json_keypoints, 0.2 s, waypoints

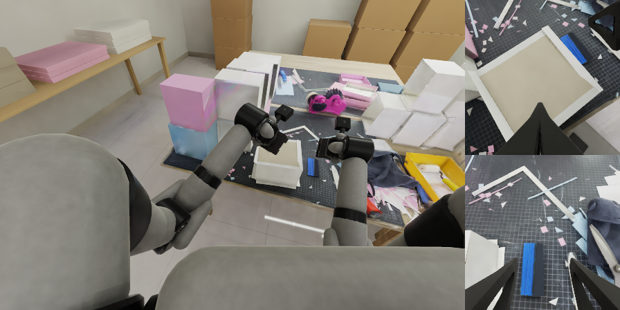R 570 -296 114, 71 -19 -68, -25 -97 0, 58. L 543 -86 164, 45 -47 -76, -72 -69 0, 0. Base. Camera 63 60 604, 70 0 -72, 1 -100 0
{"right": {"points": [485.3, -273.1, 196.1, 580.2, -257.8, 114.3, 560.2, -333.3, 114.3]}, "left": {"points": [489.2, -29.6, 255.5, 535.8, -93.2, 164.4, 550.2, -79.3, 164.4]}, "base": [0.0, 0.0, 0.000]}

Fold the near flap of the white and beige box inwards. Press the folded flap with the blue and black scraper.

{"done": true}
